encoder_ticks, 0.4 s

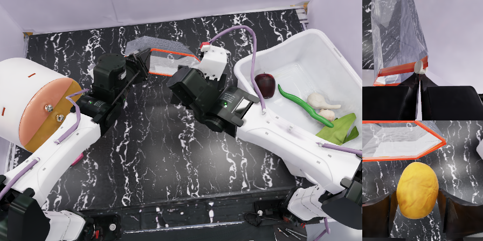R joints 48 94 84 -42 33 52, 331 -41 201, 76 1 -65, -16 -96 -21, 66. L joints -28 92 66 1 -12 -118, 445 81 240, 89 -22 -39, 45 28 85, 1. Camera 17 10 825, 35 -2 -94, -9 -100 -1
2597,3113,3002,1565,2425,2642,66,1734,3092,2800,2054,1914,707,1

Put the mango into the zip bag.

2642,3139,3078,1603,2460,2625,27,1734,3092,2800,2054,1914,707,0
